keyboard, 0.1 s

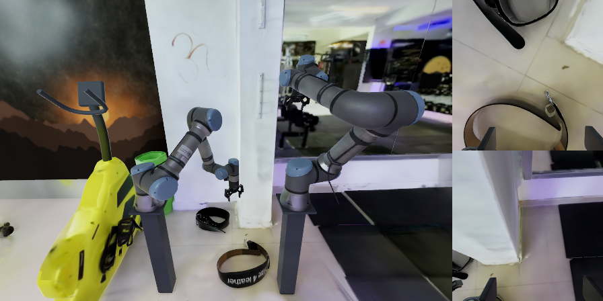R 420 196 1201, 4 88 48, 100 -1 -7, 87. L 31 843 1196, -1 100 0, 89 0 46, 88. Camera 1275, -1 35 94, 100 4 0

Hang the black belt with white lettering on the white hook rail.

L> d16 f25 s2 q2
